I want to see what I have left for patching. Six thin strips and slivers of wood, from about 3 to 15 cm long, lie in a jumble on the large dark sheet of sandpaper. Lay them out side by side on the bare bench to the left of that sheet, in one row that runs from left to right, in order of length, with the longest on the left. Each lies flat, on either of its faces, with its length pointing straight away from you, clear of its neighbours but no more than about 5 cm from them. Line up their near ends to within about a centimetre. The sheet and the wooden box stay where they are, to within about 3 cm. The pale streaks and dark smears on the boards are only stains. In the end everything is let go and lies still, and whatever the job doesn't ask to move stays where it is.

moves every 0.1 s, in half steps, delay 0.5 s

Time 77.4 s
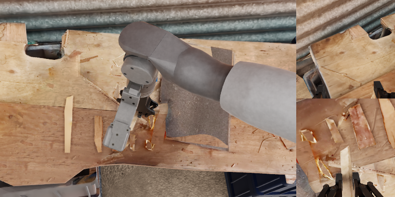C567 R509702324500600498405501530015e566600284 L392662326533557576592498461073e384660207

R461502488500488500500
R467506490500488500500
R465510492500488500500
R459510486500488502500
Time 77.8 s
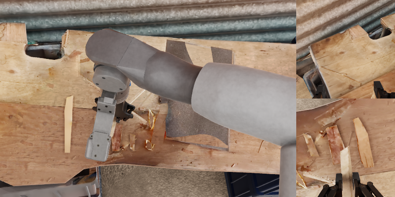C567 R496702320500600499401500515015e557600284 L392662326533557576592498461073e384660207

R476506493500492502500
R486510497
R490516501500496500500e496524504
R492518498e498526504
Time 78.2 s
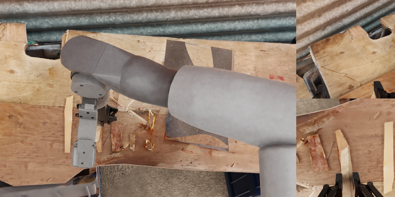C567 R488702318501600499400501505015e550601285 L392662326533557576592498461073e384660207

R492516494500498500500
R494514498500496500500
R492512498
R494514500
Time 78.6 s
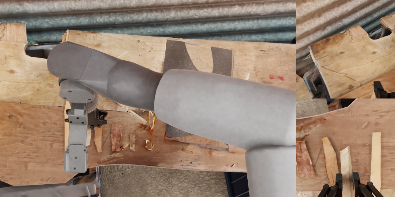C567 R483704316500600499400500500015e547603285 L392662326533557576592498461073e384660207

R496512500
R498506500500498500514e504514502
R500502502502498500509e506510502
R500500500500500502505
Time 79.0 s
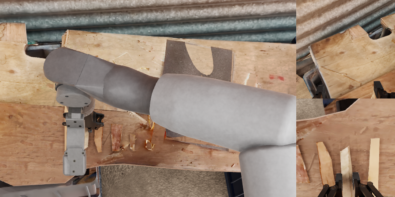C567 R481707315500600499400500497015e546607285 L392662326533557576592498461073e384660207

hold
hold
hold
hold
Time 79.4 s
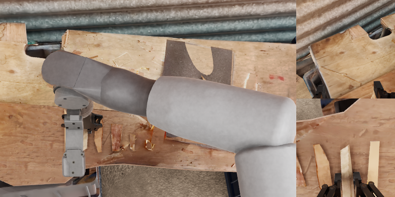C567 R481709315500600499400500496021e545609285 L392662326533557576592498461073e384660207

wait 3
R504482504
R510464505500496500500
R531460516500490500500
R549468525500486500500
R562482533502488502500
R564492530502488502500
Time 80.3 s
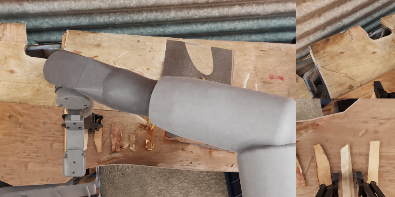C567 R481709315500600499400500496024e546609285 L392662326533557576592498461073e384660207

R566498528500486500500
R566500530500486500500
R566500530500486500500
R566500530500488500500
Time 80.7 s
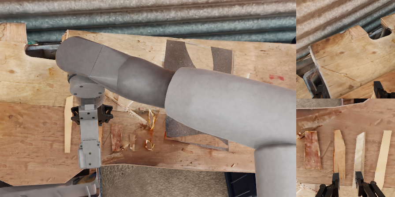C567 R488702319499600499401499488024e552605285 L392662326533557576592498461073e384660207

R564500530500488502500e546514495
R566500532500488502500e546518495
R562502529498488502500
R562500529500488502500
